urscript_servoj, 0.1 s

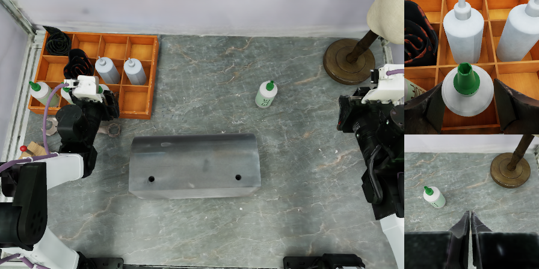R joints -1 65 54 -10 0 0, 378 -310 263, 93 -1 -36, -1 -100 1, 0. L joints -1 112 41 55 5 2, 485 284 62, 96 -11 -27, -11 -99 0, 61. Camera 116 2 866, 29 0 -96, -1 -100 0
servoj([-0.0174, 1.1266, 0.9384, -0.1787, 0.0084, -0.0044]) # right
rq_move(255) # right
servoj([-0.0195, 1.9507, 0.7167, 0.9612, 0.0828, 0.0299]) # left
rq_move(72) # left

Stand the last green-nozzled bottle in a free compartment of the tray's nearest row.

servoj([-0.0180, 1.9327, 0.7141, 0.9375, 0.0808, 0.0325]) # left
rq_move(71) # left
